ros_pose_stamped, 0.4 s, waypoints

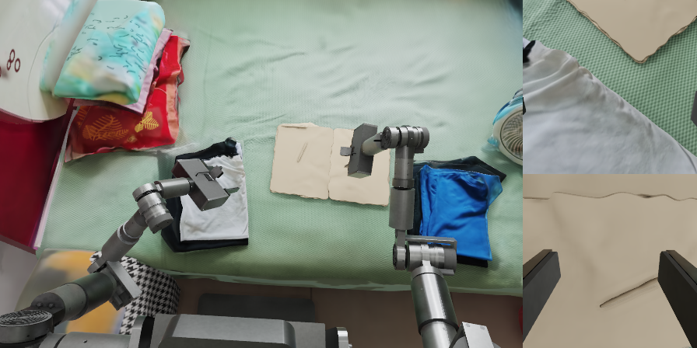R 633 -292 107, 30 13 -95, 95 -12 28, 49. L 500 98 180, 47 -53 -70, -75 -66 0, 80. Camera 42 -40 1194, 43 3 -90, 6 -100 -1
right_pose: {position: {x: 0.6333, y: -0.2919, z: 0.1068}, orientation: {x: 0.732, y: 0.660, z: 0.158, w: 0.051}}
right_gripper: {position: 0.0492}
left_pose: {position: {x: 0.4999, y: 0.0980, z: 0.1802}, orientation: {x: 0.841, y: -0.380, z: 0.351, w: 0.159}}
left_gripper: {position: 0.0800}

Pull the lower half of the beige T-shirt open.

right_pose: {position: {x: 0.6225, y: -0.2775, z: 0.0868}, orientation: {x: 0.734, y: 0.665, z: 0.136, w: 0.013}}
right_gripper: {position: 0.0501}
left_pose: {position: {x: 0.5001, y: 0.0980, z: 0.1801}, orientation: {x: 0.840, y: -0.381, z: 0.352, w: 0.160}}
